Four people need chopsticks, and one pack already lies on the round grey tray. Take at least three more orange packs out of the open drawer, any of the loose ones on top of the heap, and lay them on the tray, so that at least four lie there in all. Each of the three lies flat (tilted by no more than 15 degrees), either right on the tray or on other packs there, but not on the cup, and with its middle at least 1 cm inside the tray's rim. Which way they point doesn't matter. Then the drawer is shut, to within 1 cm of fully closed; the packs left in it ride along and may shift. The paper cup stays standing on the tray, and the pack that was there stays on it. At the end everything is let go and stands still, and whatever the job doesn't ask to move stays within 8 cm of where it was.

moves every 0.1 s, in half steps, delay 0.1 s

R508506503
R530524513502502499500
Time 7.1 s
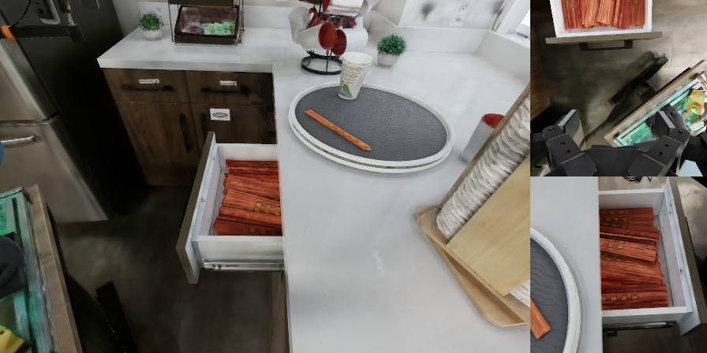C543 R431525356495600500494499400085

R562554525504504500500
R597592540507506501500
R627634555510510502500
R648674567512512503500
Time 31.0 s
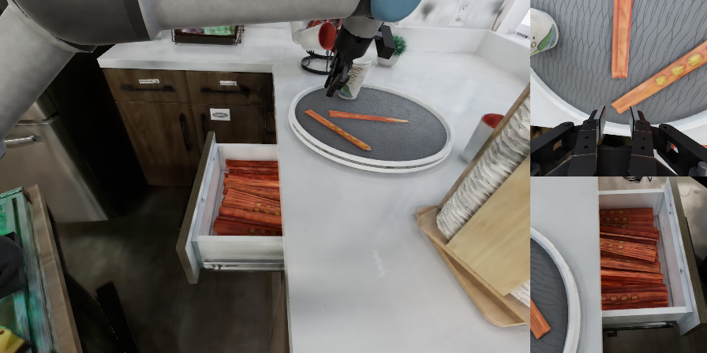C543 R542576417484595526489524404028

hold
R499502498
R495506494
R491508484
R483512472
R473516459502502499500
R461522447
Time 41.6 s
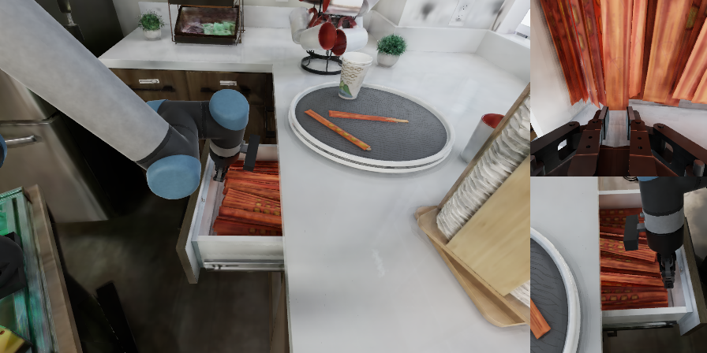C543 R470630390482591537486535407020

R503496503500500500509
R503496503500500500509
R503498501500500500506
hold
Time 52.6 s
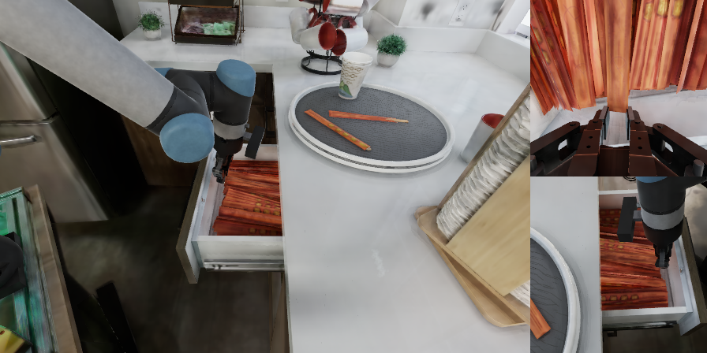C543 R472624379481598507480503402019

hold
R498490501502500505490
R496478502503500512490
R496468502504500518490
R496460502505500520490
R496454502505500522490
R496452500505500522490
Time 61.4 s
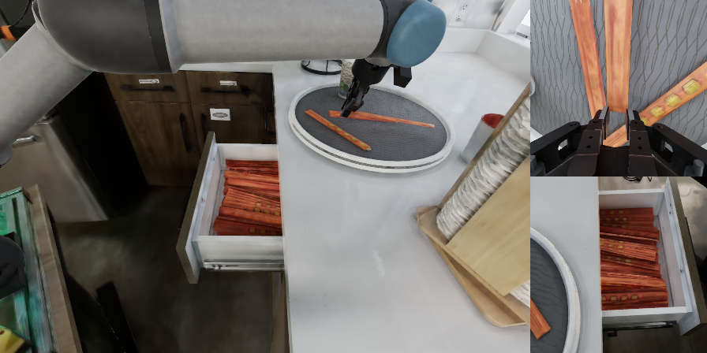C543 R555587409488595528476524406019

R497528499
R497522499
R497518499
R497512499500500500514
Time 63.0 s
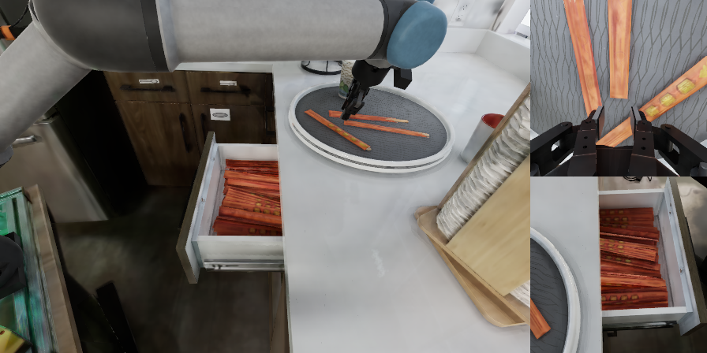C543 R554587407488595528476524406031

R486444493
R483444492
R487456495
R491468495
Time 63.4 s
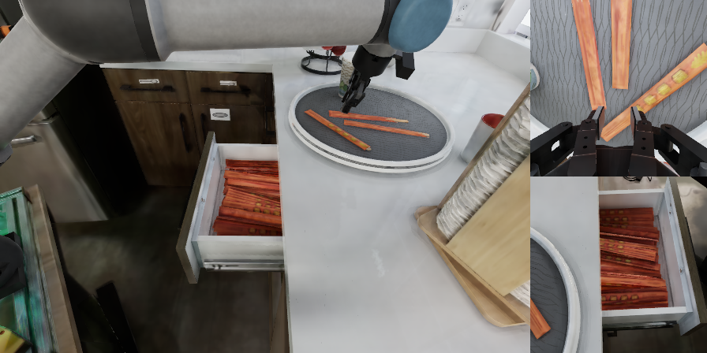C543 R553581407488595528476524406031

R494478496
R497486497
R497488499
R497490499
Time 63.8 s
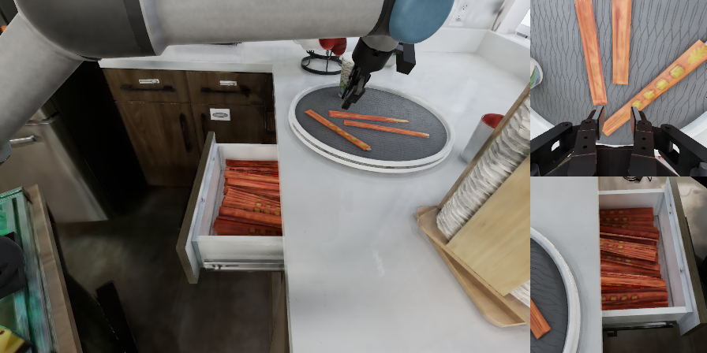C543 R552579406488595528476524406031

R497492499
R497494499
hold
hold
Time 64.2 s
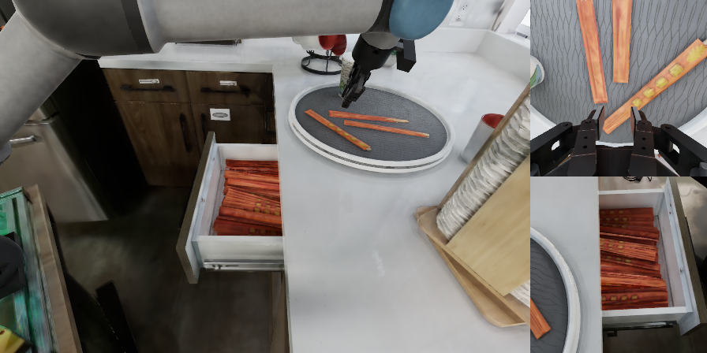C543 R552577406489595528476524406031

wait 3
R499502498
R495504494
R486508489
R476510480497498499500
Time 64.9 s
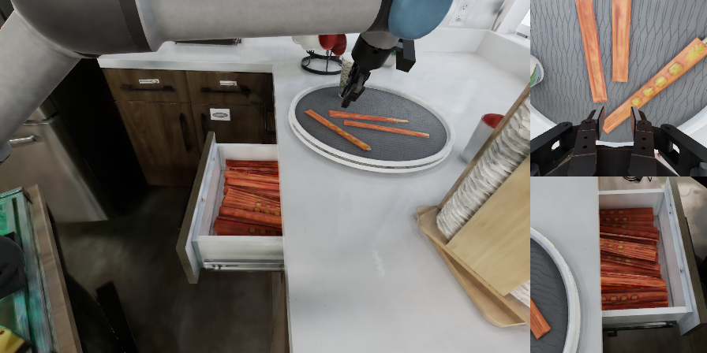C543 R551578406489595528476524406031

R461514471
R445518461497496499500
R429524453495496498500
R409530444495496498500
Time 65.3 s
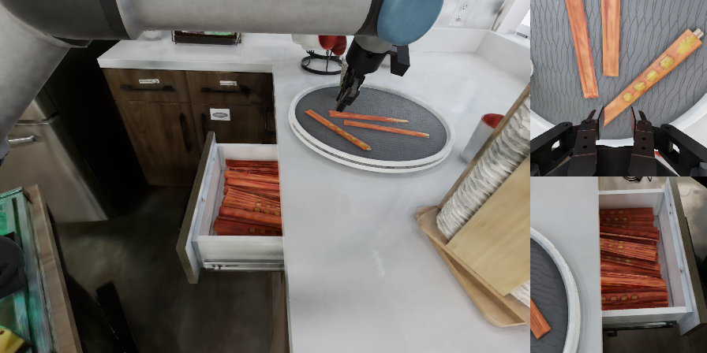C543 R547579403488596527477524406031

R393538436495496498500
R373544432495496498500
R357550426494496496500
R341554424494494496500
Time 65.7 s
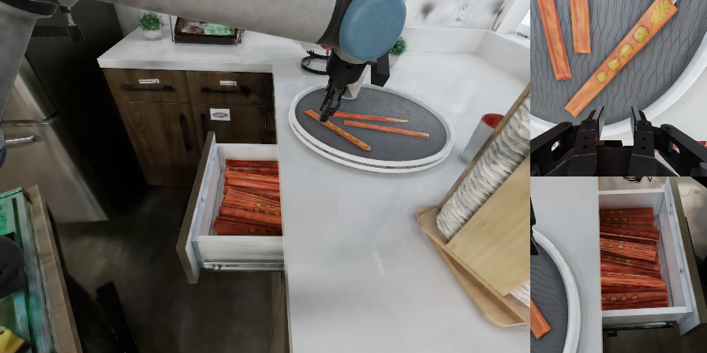C543 R535584396489596524478522405031

R327560422494494496500
R316562422494494496500
R310566423495496498500
R309566426495496498500
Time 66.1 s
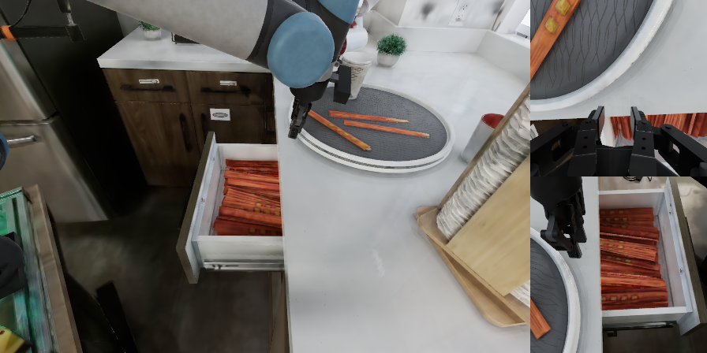C543 R515590386490597522481520404031

R311566429495496498500
R319562434495496498500
R334558443495496498500
R355550451
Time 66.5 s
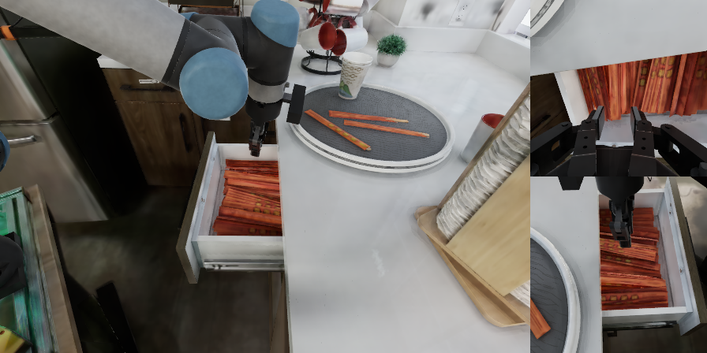C543 R493598378490598519483518403031

R382542461
R413530471
R444520481
R469512490
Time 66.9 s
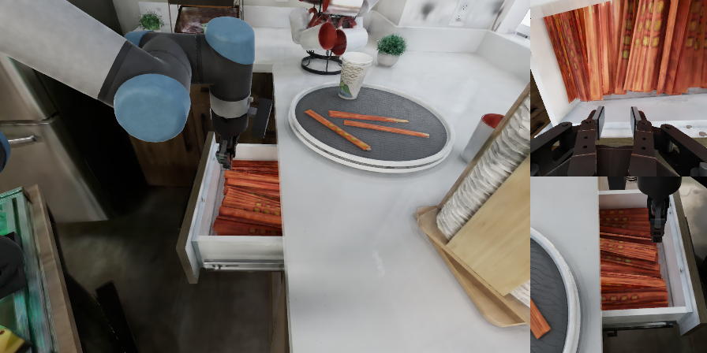C543 R478603373490598518484516403031

R484506494
R492502497
R497502499
hold
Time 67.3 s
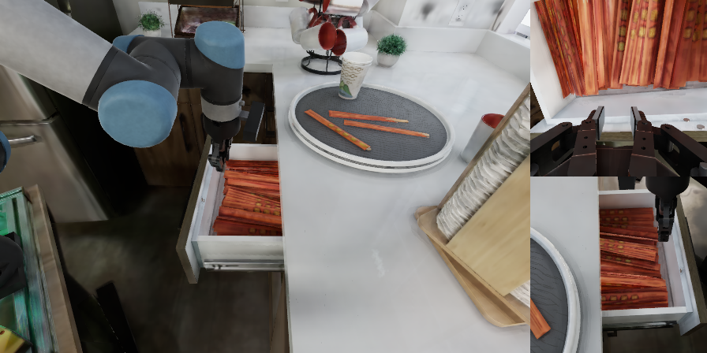C543 R475604372490598518484516403031

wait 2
R499510503
R498522505503502503500
R497532508505504502500
R497540508508504503500
R495544509509506505500
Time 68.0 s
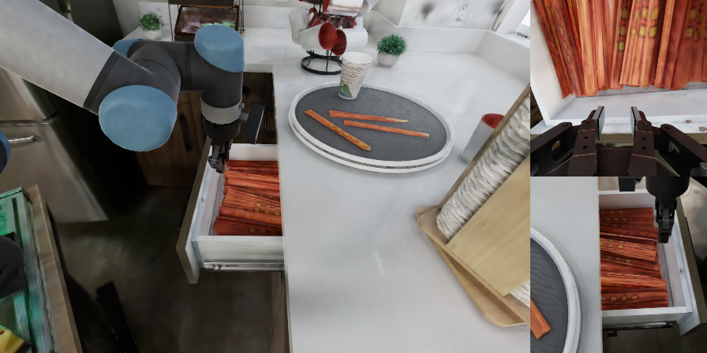C543 R475606372491598519483517403031

R495546509511506504500
R495546509511506504500
R496546511511506504500
R496546511509506505500
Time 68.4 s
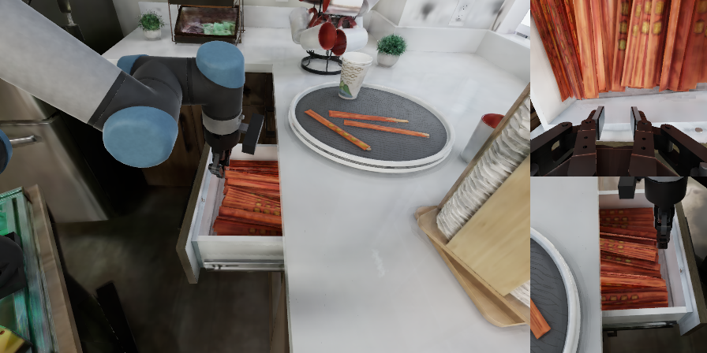C543 R474611373490597523481521404031

R496546511509506505500
R494548511509506505500
R493548510509506505500
R493548510511506504500
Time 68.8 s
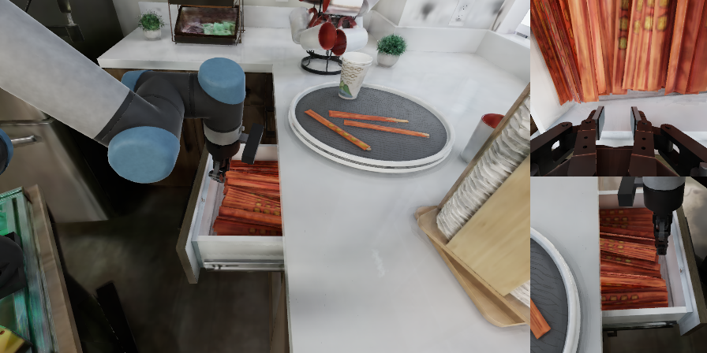C543 R474616374489596527479524405031

R495546509511506504500
R497536508508504503500
R497534508506504504500
R495532509506504504500
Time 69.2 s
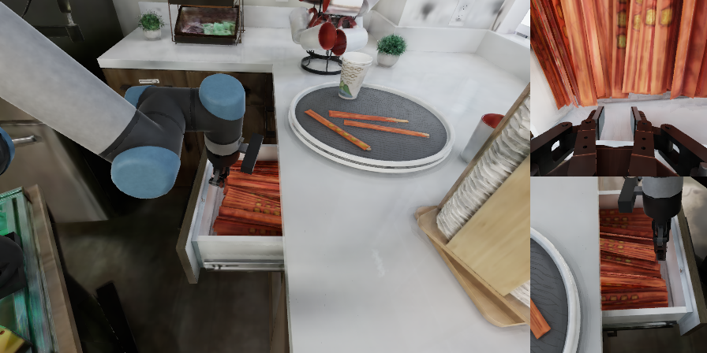C543 R473621375489595531477527407031

R495530509503504503500
R495530509
R495528509
R495528509503502501500
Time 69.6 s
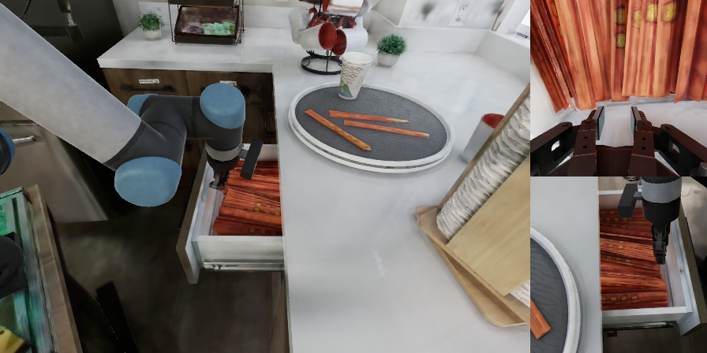C543 R473624376488594532475529407031

R495526509
R495524509
R495522509
R495520509
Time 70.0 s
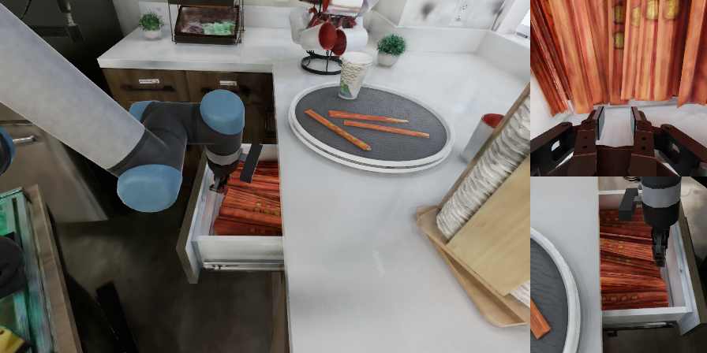C543 R473627376489594533475529408031

R495518509
R495518509
R495516509
R494514507
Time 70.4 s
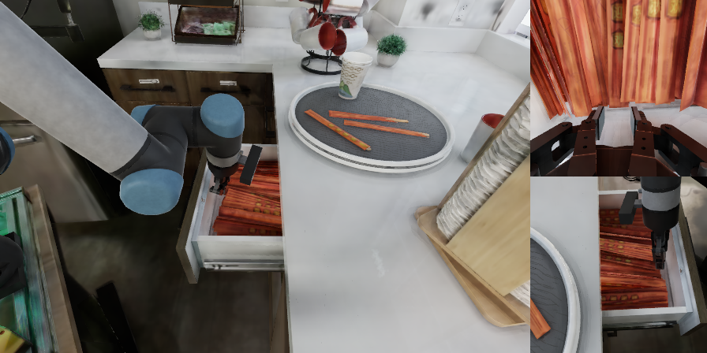C543 R473629377489594533474529408031

R494512507
R494512507
R494512507
R494512507
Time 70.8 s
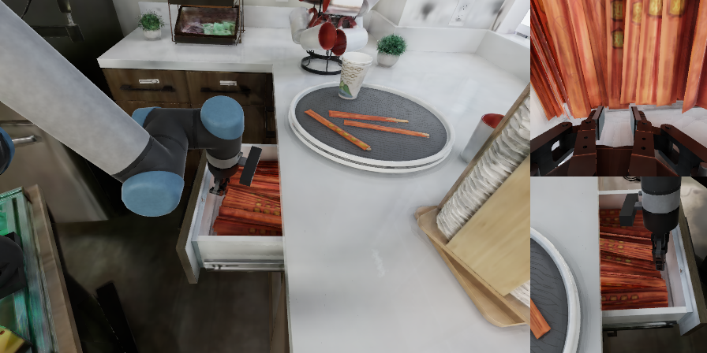C543 R473630377489594533474530408031

R494512507
R496510506
R496510506
R496510506
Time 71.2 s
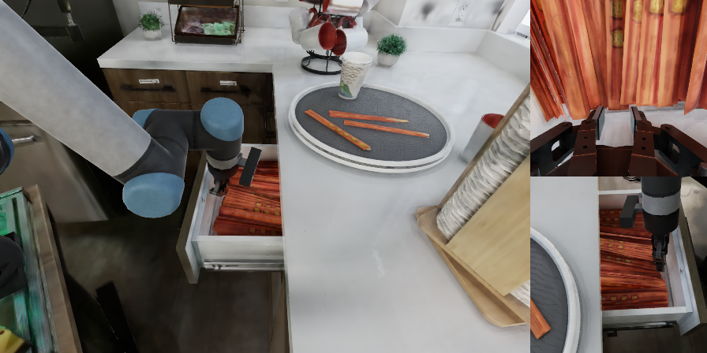C543 R472631378489594533474530408031

R496510506
R494510507
R494512507
R494512507
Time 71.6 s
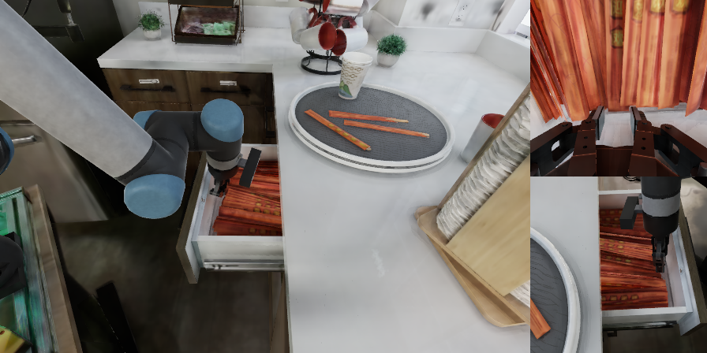C543 R472632378489594533474529408031

R496510506
R496508506
R496506506
R496504506
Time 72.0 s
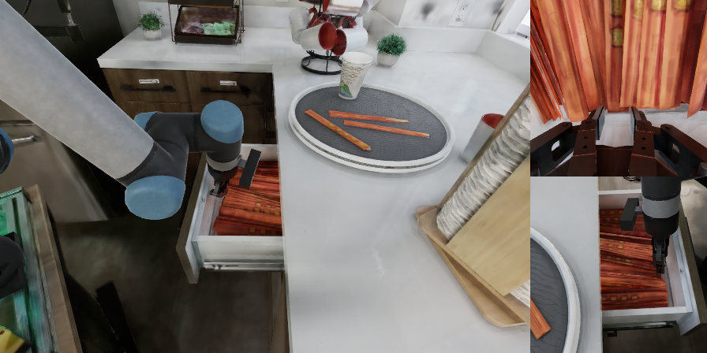C543 R472633378489594533474529408031

R497504503
R497502503
hold
hold
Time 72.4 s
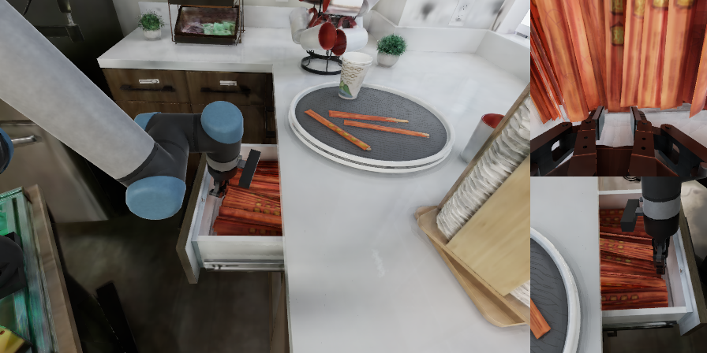C543 R472633379488594533474529408031

hold
hold
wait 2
R502500499500500500469
R502500499500500500469
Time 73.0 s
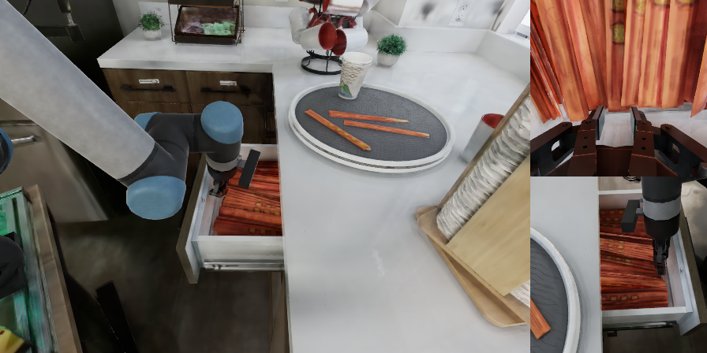C543 R472633379488594533474529408031

R502500499500500500469
hold
R502500499500500500480
R502500499500500500481
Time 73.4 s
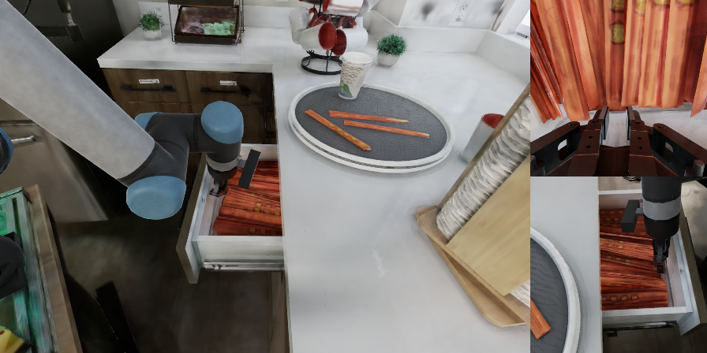C543 R472633379488593533474529408020

R502500499500500500481
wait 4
R500488500502500504490
R499476503501500508490
R499464503503500512490
R500456504505500515490
R500450504505500515490
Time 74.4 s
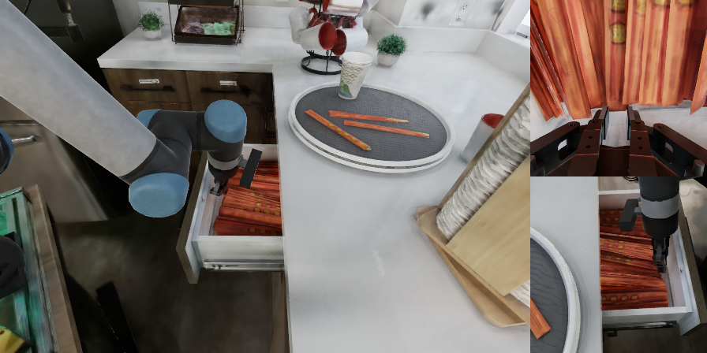C543 R472631379485593534473529408020

R501448506506500517490
R500458504503500512490
R500470504503500507490
R501480502
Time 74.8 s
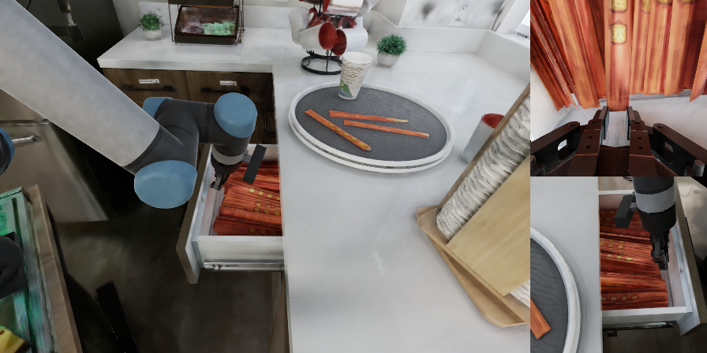C543 R471626379479591535471529409020

R501488502
R503492501
R503494501
R503494501
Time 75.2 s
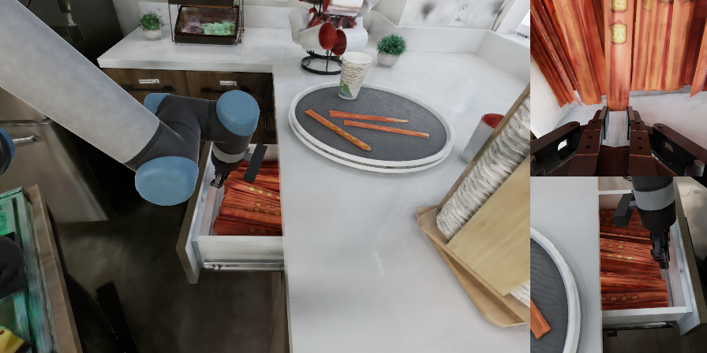C543 R471625380477590536471529409020

R501496502
hold
hold
hold
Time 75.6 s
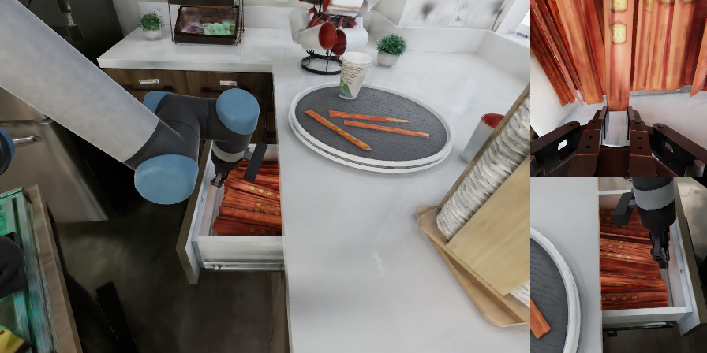C543 R472624380478591536471529409020

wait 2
R498490501500500504490
R498478501501500508490
R497466503503500512490
R499458503505500515490
R499454503506500517490
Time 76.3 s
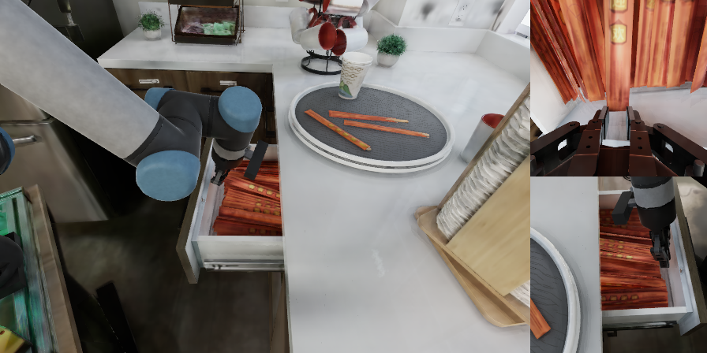C543 R471622380476590537470529409020

R499452503506500517490
R495450504506500517490
R494450505505500515490
R490452507504500514490
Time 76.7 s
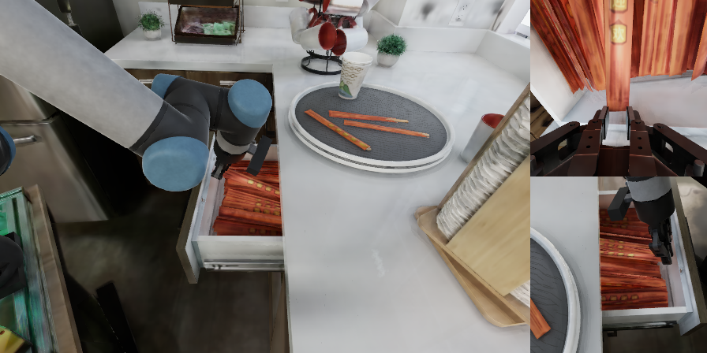C543 R471617381469587539468529410020

R485454507504500514490
R479456507503500512490
R475460509503500512490
R469464509502500510490
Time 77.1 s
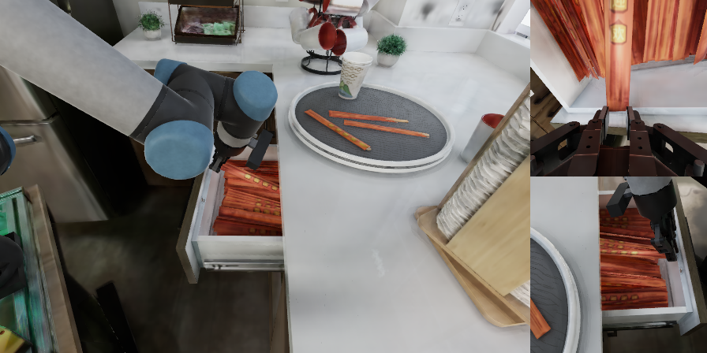C543 R469611381464584540467528410020

R466468511501500508490
R462472513
R457476512
R456478513
